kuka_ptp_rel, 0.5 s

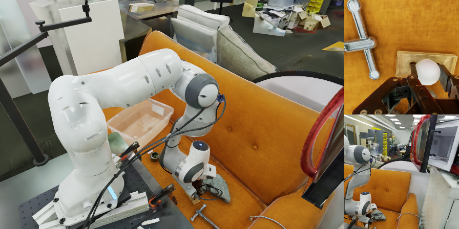R joints -6 78 -4 -115 -18 191 9, 386 -56 21, -5 -1 -100, 0 100 -1, 35. Camera -60 -482 1030, 46 63 -63, 81 -59 0

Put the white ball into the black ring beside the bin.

PTP_REL {A1 2.22, A2 -8.81, A3 -0.19, A4 -7.84, A5 -0.88, A6 -1.33, A7 -1.20}
GRIP(0.0)
